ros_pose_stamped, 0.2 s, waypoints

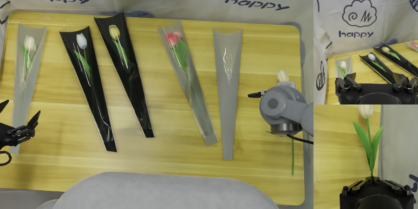R 302 -417 93, 2 -39 -92, 4 -92 39, 4. L 301 325 233, 79 -23 -57, -28 -96 0, 89. Camera 107 -29 1122, 24 1 -97, 5 -100 0
right_pose: {position: {x: 0.3022, y: -0.4172, z: 0.0930}, orientation: {x: 0.980, y: 0.021, z: 0.004, w: 0.198}}
right_gripper: {position: 0.0037}
left_pose: {position: {x: 0.3009, y: 0.3247, z: 0.2328}, orientation: {x: 0.876, y: -0.125, z: 0.460, w: 0.066}}
left_gripper: {position: 0.0894}

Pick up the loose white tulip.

right_pose: {position: {x: 0.3046, y: -0.4129, z: 0.0980}, orientation: {x: 0.980, y: 0.029, z: 0.006, w: 0.198}}
right_gripper: {position: 0.0000}
